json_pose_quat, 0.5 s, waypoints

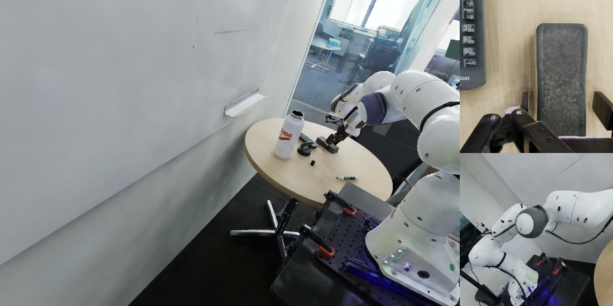R 374 -704 17, 27 -11 -96, -33 -94 2, 69. Camera 165 678 685, 42 -71 -56, -77 -61 19
{"arm": {"position": [0.374, -0.704, 0.017], "rotation": [0.032, 0.975, -0.166, 0.143], "gripper": 0.069}}

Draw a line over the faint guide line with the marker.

{"arm": {"position": [0.364, -0.695, 0.061], "rotation": [0.021, 0.979, -0.140, 0.146], "gripper": 0.070}}
